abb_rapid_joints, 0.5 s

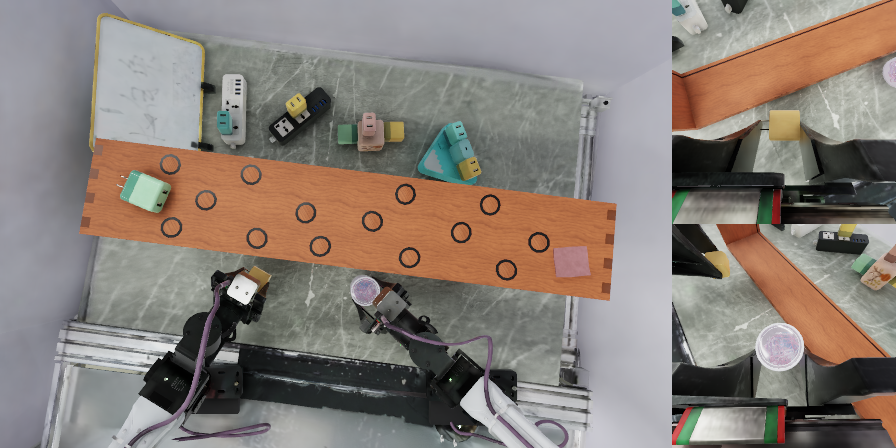R joints 49 70 12 36 0 0, 211 -61 79, 61 70 -37, 76 -65 1, 58. L joints -30 48 15 0 -2 0, 233 176 79, 74 -39 -55, -47 -88 -1, 58. Camera 298 8 853, 7 -1 -100, 2 -100 1
T_ROB_R: MoveAbsJ [49.3,69.9,11.8,35.9,-0.3,-0.2], vmax, fine, tool0;
T_ROB_R: g_MoveTo 57.6;
T_ROB_L: MoveAbsJ [-29.9,48.1,14.6,0.3,-1.5,0.2], vmax, fine, tool0;
T_ROB_L: g_MoveTo 57.7;

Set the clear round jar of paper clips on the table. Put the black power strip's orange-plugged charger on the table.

T_ROB_R: MoveAbsJ [49.9,82.3,6.5,52.0,-0.3,-0.3], vmax, fine, tool0;
T_ROB_R: g_MoveTo 42.3;
T_ROB_L: MoveAbsJ [-29.3,56.3,6.9,15.7,0.5,0.7], vmax, fine, tool0;
T_ROB_L: g_MoveTo 28.0;
